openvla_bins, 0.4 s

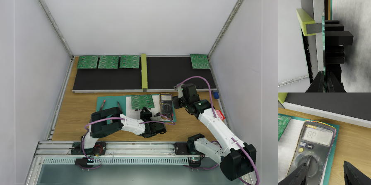R 224 38 901, -18 -12 98, 96 -23 14, 41. L 35 106 960, -8 -64 76, 1 76 65, 2. Camera 950, 0 -51 -86

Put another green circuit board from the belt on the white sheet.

128 128 128 128 128 128 116 129 128 127 128 129 127 50
